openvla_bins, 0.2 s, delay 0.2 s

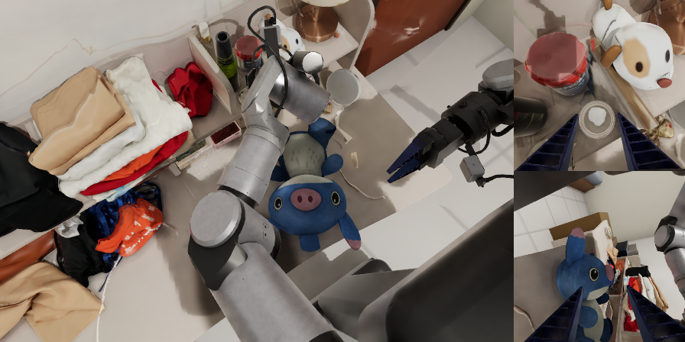R 285 9 697, -75 66 5, -36 -34 -87, 59. L 33 -236 825, -9 -39 92, 99 -14 4, 53. Camera 854, 0 -33 -94

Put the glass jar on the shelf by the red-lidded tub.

128 128 128 128 128 128 148 128 146 96 129 128 128 155
